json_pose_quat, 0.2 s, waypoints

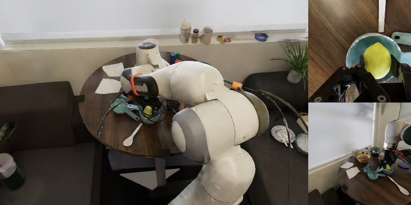R 471 146 58, -1 0 -100, 55 84 -1, 46. Camera -306 171 897, 70 -4 -71, -6 -100 0
{"arm": {"position": [0.471, 0.146, 0.058], "rotation": [0.005, -0.285, -0.959, 0.003], "gripper": 0.046}}

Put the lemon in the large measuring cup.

{"arm": {"position": [0.468, 0.144, 0.047], "rotation": [0.000, -0.285, -0.959, -0.002], "gripper": 0.006}}
